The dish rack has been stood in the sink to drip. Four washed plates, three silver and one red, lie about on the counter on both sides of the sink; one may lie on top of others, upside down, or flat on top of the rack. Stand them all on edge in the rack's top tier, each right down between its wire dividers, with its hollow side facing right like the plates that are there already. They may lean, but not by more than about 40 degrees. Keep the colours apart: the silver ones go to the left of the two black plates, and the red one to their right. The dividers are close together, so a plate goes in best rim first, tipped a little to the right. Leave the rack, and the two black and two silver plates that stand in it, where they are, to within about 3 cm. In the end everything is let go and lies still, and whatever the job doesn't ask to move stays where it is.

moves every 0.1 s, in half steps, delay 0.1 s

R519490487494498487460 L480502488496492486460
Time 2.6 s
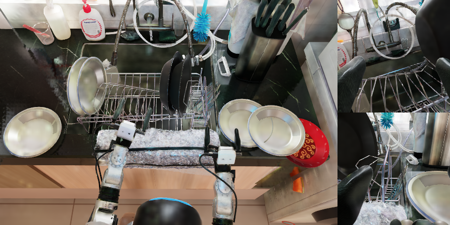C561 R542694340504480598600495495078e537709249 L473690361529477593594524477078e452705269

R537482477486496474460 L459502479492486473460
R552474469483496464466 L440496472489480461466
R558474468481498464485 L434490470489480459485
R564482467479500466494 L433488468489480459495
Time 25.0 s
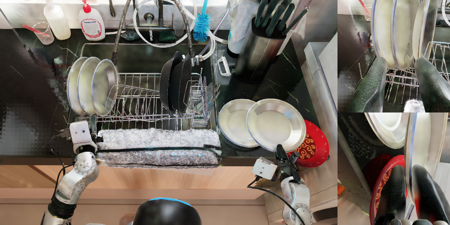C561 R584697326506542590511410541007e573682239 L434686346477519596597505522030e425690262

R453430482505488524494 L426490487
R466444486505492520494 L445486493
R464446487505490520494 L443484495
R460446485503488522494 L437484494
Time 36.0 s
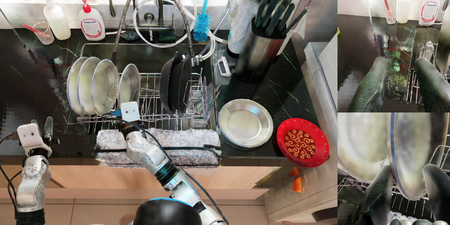C561 R462690356468531589594517529030e511682285 L403681341476519595597503524030e419681252

R500486502
R500494502
R500496500
hold
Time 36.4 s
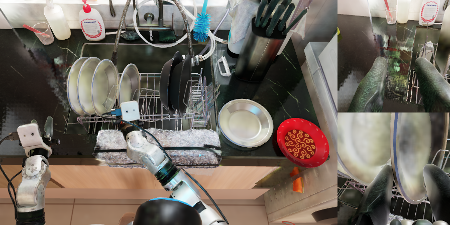C561 R462688357467528590594517529030e511682285 L403681341476519595597503524030e419681252

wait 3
R504498487490496497500
R509494475481492492500
R516486454473484491500
R521480441471476492500
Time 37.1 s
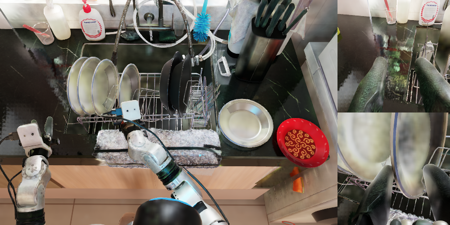C561 R463687354466535587594516530030e513682286 L403681341476519595597503524030e419681252

R542490452481482494500
R562508468492490497500
R576518480
R551508485
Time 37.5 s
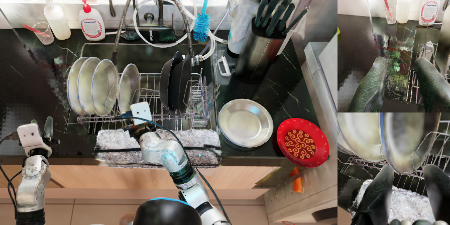C561 R472687348461544581592516536030e518685286 L403681341476519595597503524030e419681252

R547512490502496502500
R554522495
R572534497502500502500
R546520494
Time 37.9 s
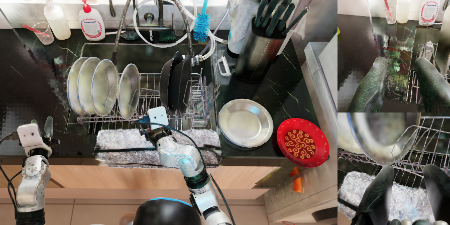C561 R482689347461544581592516536030e525691284 L403681341476519595597503524030e419681252

R550518494506498501500
R556520493506498501500
R574528492508502499500
R550516494506502501500
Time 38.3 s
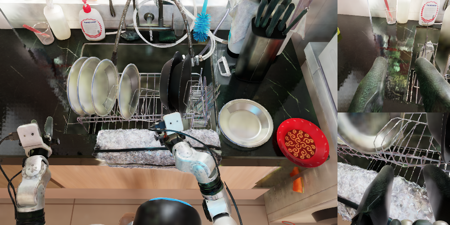C561 R494695345461542582592514537030e535696280 L403681341476519595597503524030e419681252

R553510491508502499500
R563510488508502497500
R583516483509506493500
R559506488508504497500
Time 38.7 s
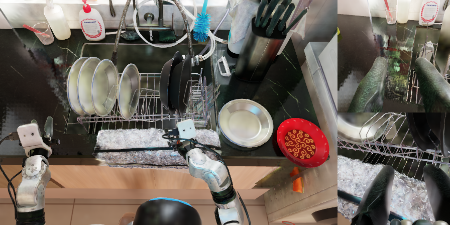C561 R504699342462540583592511537030e544698274 L403681341476519595597503524030e419681252

R561498486507506493500
R570496481509506489500
R585502473508508485500
R562500480507504491500
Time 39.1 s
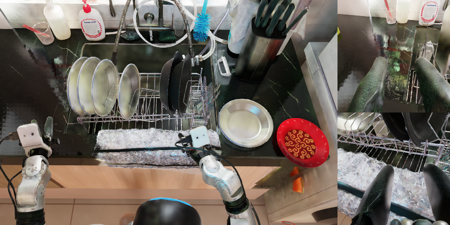C561 R515700339466539585593503536030e552699268 L403681341476519595597503524030e419681252

R562492480507506489500
R572490477506508485500
R587492469505508479500
R566492477504506485500
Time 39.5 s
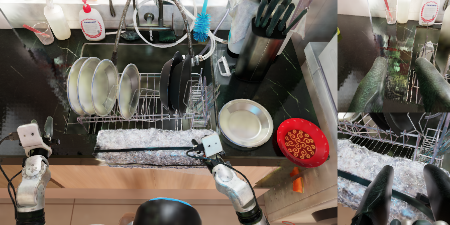C561 R526700334471539587594493534030e559697260 L403681341476519595597503524030e419681252

R566490479504506483500
R572488477504506481500
R591490470505508473500
R570486479506508481500
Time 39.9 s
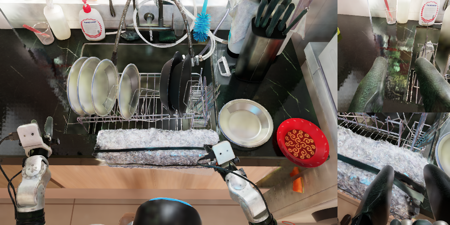C561 R536700328475542587592483534030e566693253 L403681341476519595597503524030e419681252

R570484481505508479500
R578484478505508477500
R595486473504510469500
R573482484505508477500
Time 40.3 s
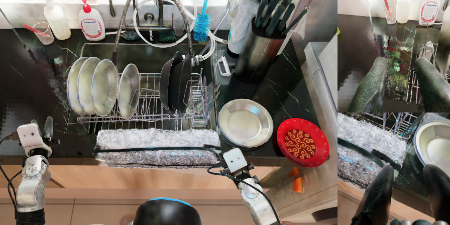C561 R547700323482545587590471533030e571687244 L403681341476519595597503524030e419681252

R573478486507508477500
R582482481505508473500
R600484475504508467500e509452446
R577480486505508475500e508462465
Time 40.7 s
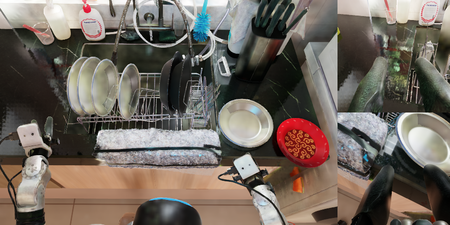C561 R557700318489548587586460532030e573682236 L403681341476519595597503524030e419681252

R575478488505506473500
R583482485504508471500
R600486479502508466500
R602484481503508463500
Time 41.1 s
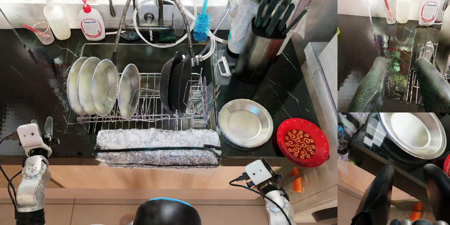C561 R568699315497549587580449532030e573676230 L403681341476519595597503524030e419681252

R604484478501508460500
R600486479501508462500
R600488481499508462500
R597490483499506462500
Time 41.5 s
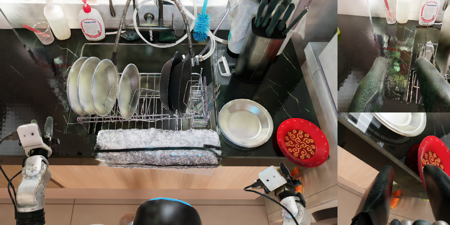C561 R582699311508549587569435530030e572674226 L403681341476519595597503524030e419681252

R588494482498506466500
R571492487499506474500
R559494492499506476500
R554496495499506478500
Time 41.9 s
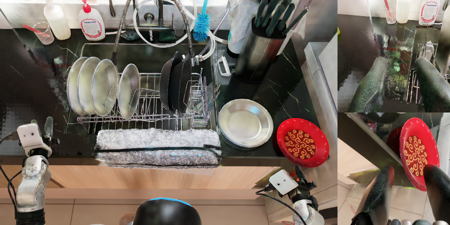C561 R593700309516548586559425531030e572673225 L403681341476519595597503524030e419681252

R550498496499506480500
R546498494498506482500
R540498495498506484500
R538496497498506484500
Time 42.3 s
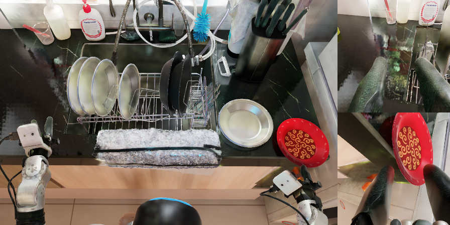C561 R598701309521547586552421531030e573672226 L403681341476519595597503524030e419681252

R538496497500506486500
R538494495500506486500
R535494493498506488500
R529492494499504490500
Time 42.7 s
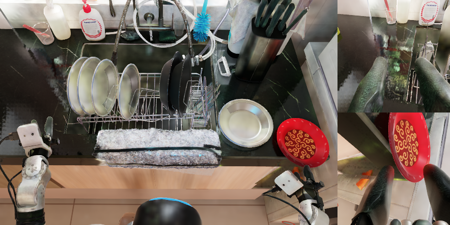C561 R601702309524546585548418531030e573672227 L403681341476519595597503524030e419681252

R524488495501504492500
R520488495501504494500
R520488495501504494500
R520490495499504494500
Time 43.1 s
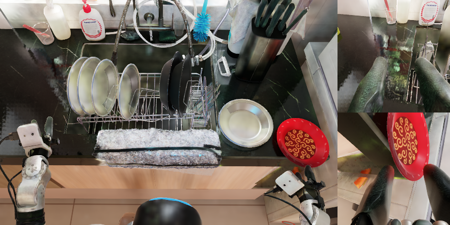C561 R602702309525546585547417531030e573672228 L403681341476519595597503524030e419681252

R520488495499504494500
R516490496501504496500
R512492496
R506496497
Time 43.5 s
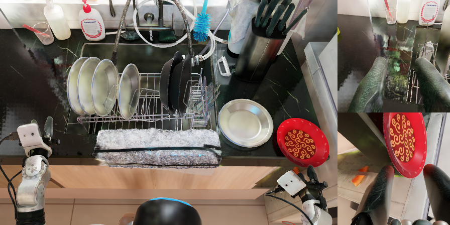C561 R604701309526546585546417531030e574672228 L403681341476519595597503524030e419681252

hold
hold
hold
hold
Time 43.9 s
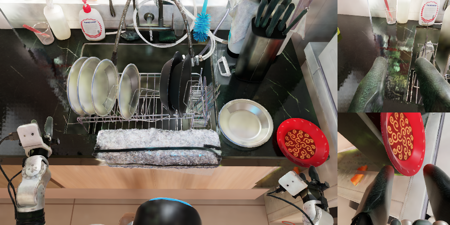C561 R605701308527545585546416530030e574672228 L403681341476519595597503524030e419681252

R503516510496494486500
R506532517493488475500
R507550519487482465500
R508558515485482464500
R509552519486484470500
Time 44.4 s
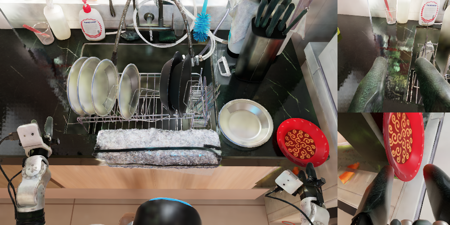C561 R605704312528543586530411535030e575672231 L403681341476519595597503524030e419681252

R511544521489488477500
R511538519490492483500
R507530509491496489500
R505524507493498495500
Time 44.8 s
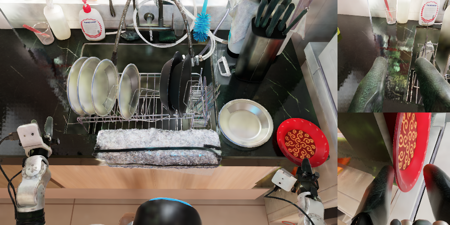C561 R607709317528543586515410540030e575675237 L403681341476519595597503524030e419681252

R506514511
R506510515
R506510513
R504510512
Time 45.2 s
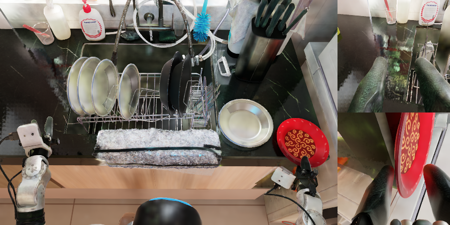C561 R608711319528543586513410541030e575676240 L403681341476519595597503524030e419681252

R504510512
R503508508
R503508504
R500506500
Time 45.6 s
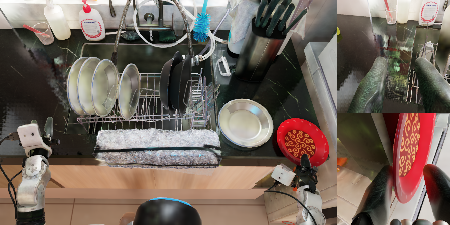C561 R609712321528543586513410541030e575677243 L403681341476519595597503524030e419681252

hold
hold
hold
hold
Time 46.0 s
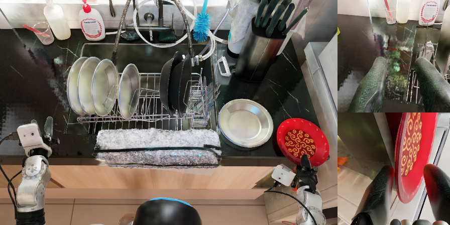C561 R609712321528544585513410542030e575677243 L403681341476519595597503524030e419681252

hold
R500498502500500500470
R500498502500500500470
R502498500500500500483
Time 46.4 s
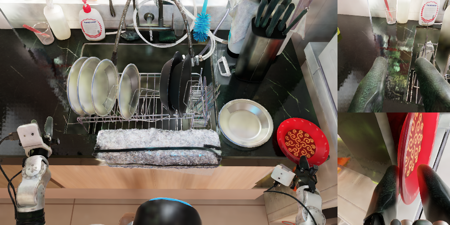C561 R608713321528545585513410542012e575678243 L403681341476519595597503524030e419681252

R502498500500500500493
R502496502500500500493
R500496502502500500493
hold
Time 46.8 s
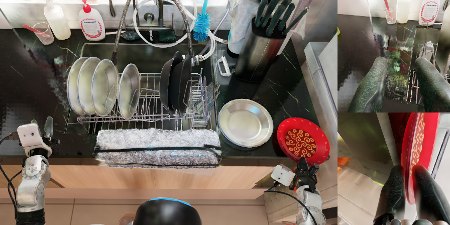C561 R609713321528545585513411543007e575677243 L403681341476519595597503524030e419681252

hold
hold
hold
R479476507502500516493
R459454513506500529493
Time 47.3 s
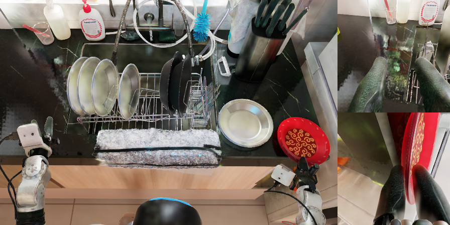C561 R608712321527545585514411543007e575677243 L403681341476519595597503524030e419681252

R437438526509500541493
R426434534512500545493
R418438537510498547493
R418440537508498547493
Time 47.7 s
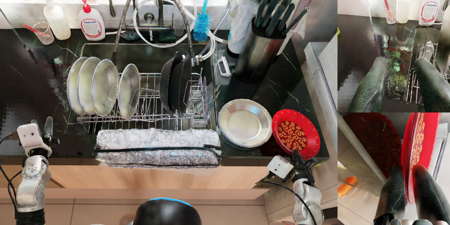C561 R598703325517546587534414539007e576675242 L403681341476519595597503524030e419681252

R422446536508498543493
R426452534509498539493
R439466526506498531493
R439468526506498531493
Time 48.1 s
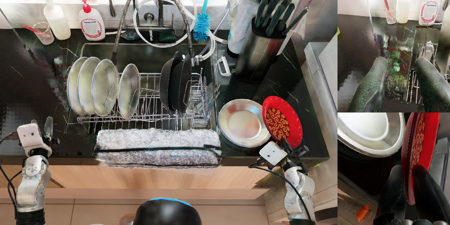C561 R585694332506544590553423535007e576675245 L403681341476519595597503524030e419681252

R435466529504498532493
R439474526504496530493
R439474526504496530493
R435474531504496532493
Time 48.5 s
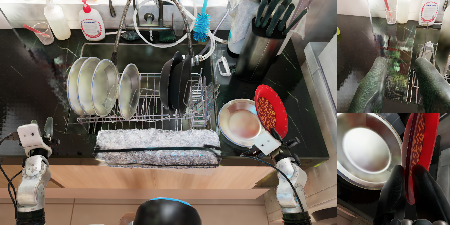C561 R576688337498540591566432532007e575677250 L403681341476519595597503524030e419681252

R437472530504496530493
R437474530504496530493
R435474531504496530493
R437474530504494528493
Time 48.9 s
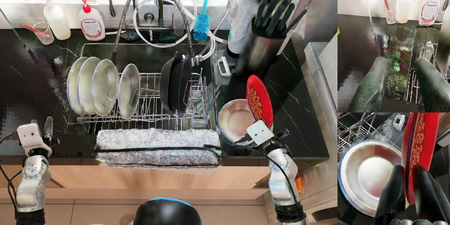C561 R566682342490536593577444530007e574679257 L403681341476519595597503524030e419681252

R437474530504494528493
R434472535504494532493
R438476532504496530493
R438476532504496528493
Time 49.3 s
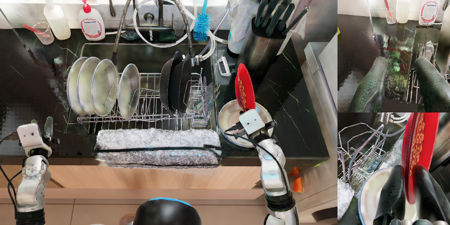C561 R555676348482530594585458530007e570681266 L403681341476519595597503524030e419681252

R434474535504496530493
R436474533506494528493
R436476533504494528493
R432474535504496532493
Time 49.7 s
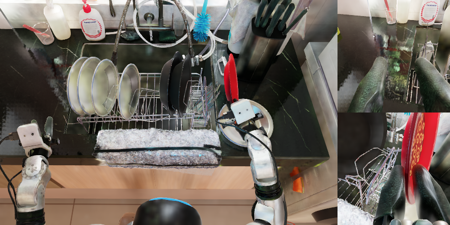C561 R545673354476524594591472530007e563683274 L403681341476519595597503524030e419681252

R435474529504494528493
R435478529504496530493
R435478527504498530493
R434480523504494528493
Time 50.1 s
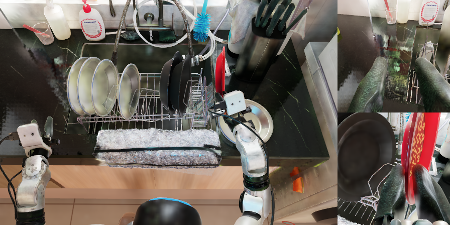C561 R536670360473518595595489529007e556684280 L403681341476519595597503524030e419681252

R446484517501496526493
R449490513501498524493
R443490511503496526493
R455486508504496518494
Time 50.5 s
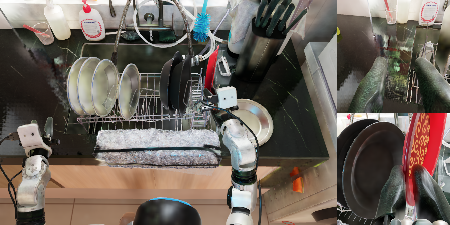C561 R529671363472515595596506528007e549686284 L403681341476519595597503524030e419681252

R464492505506494515494
R468498502506494513494
R466498500506494513494
R464496501506492513494
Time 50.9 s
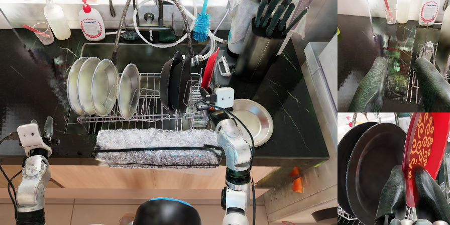C561 R527672364473513595596515525006e545688284 L403681341476519595597503524030e419681252

R462496501506492513494
R458500499504490514494
R455502498503488510494
R453500496503486506494
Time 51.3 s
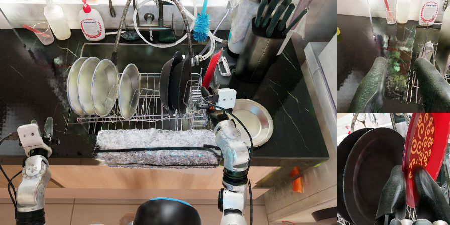C561 R528673365476509597595521522006e544690283 L403681341476519595597503524030e419681252

R453500494502484502494
R451500494500484502494
R451498492500484500494
R451498492500484500494
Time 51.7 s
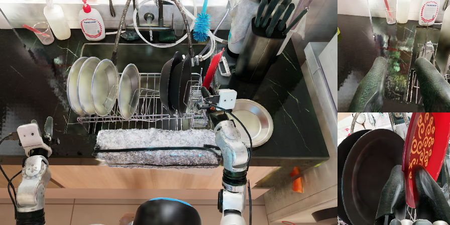C561 R528673365476508597595523521006e543691283 L403681341476519595597503524030e419681252

R457498494500484500494
R467496494502488500493
R479496497502492502493
R490496497
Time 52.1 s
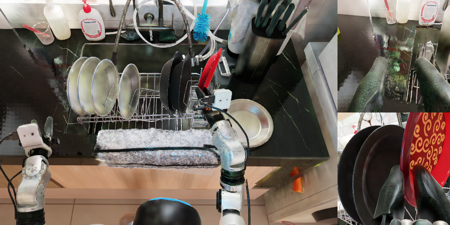C561 R524673365471508595594522526008e542691283 L403681341476519595597503524030e419681252

R496496499
R517500504500508498493
R531490508504512497494
R523490505504508497494
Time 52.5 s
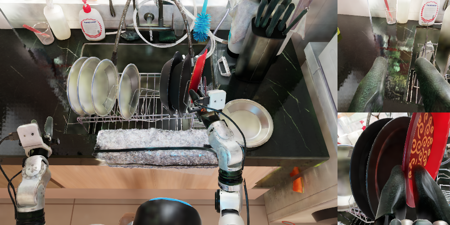C561 R519674364466509594592524531006e541691283 L403681341476519595597503524030e419681252

R515494504502506500494
R506496501e492502501
R502496500
hold
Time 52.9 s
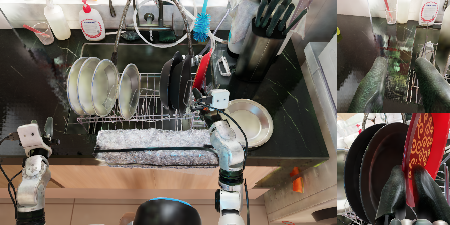C561 R521673364469508595593524528006e541691283 L403681341476519595597503524030e419681252

hold
hold
hold
hold
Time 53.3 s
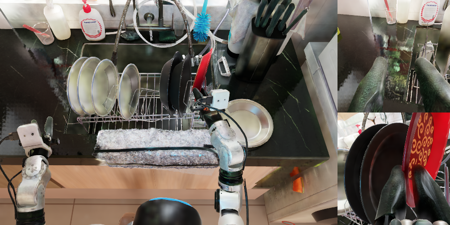C561 R521673364469508595593524528006e541691283 L403681341476519595597503524030e419681252

hold
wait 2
R500530500503498504494
R502556498503496508494
R502560500503496508494
